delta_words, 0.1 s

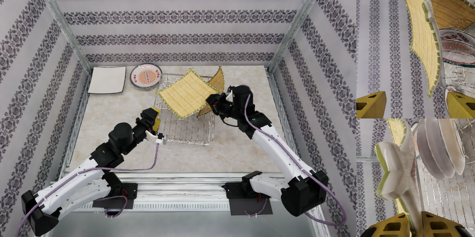R 118 690 477, -62 45 64, 44 88 -20, 8. L -87 668 391, 61 16 78, -7 99 -15, 56. Camera 956, -1 87 50, 100 1 0

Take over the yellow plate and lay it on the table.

R left 12 up 31 near 5 tipaway 6 ccw 4 tipleft 7 close 8 L right 8 away 6 tipaway 1 cw 1 open 1
